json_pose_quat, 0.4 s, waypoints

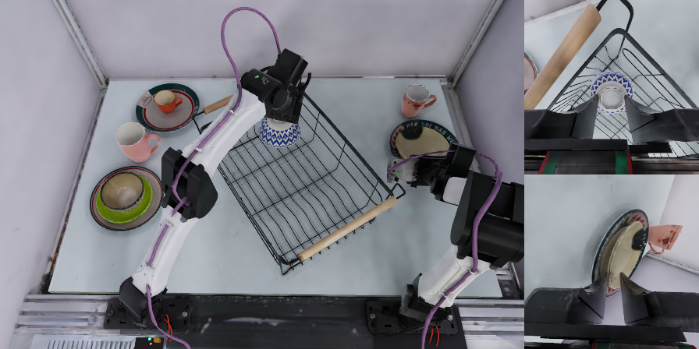R 407 -417 35, 75 12 -65, 66 -6 75, 23. L 476 -9 160, 60 -13 -79, -24 -97 -2, 52. Camera -176 13 958, 51 3 -86, 2 -100 -2
{"right": {"position": [0.407, -0.417, 0.035], "rotation": [0.244, 0.644, 0.640, 0.340], "gripper": 0.023}, "left": {"position": [0.476, -0.009, 0.160], "rotation": [0.031, 0.938, -0.118, 0.323], "gripper": 0.052}}

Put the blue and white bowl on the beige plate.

{"right": {"gripper": 0.024}, "left": {"position": [0.479, -0.011, 0.169], "rotation": [0.040, 0.935, -0.115, 0.333], "gripper": 0.012}}
